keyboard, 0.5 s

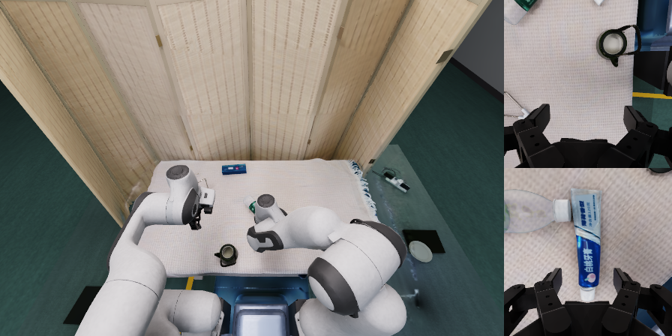R 34 1031 388, 0 100 -1, 63 -1 -78, 62. L -244 816 378, -1 100 1, -4 1 -100, 85. Camera 1138, -2 79 62, 100 3 0

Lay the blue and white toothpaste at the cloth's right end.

R> a1 f37 s1
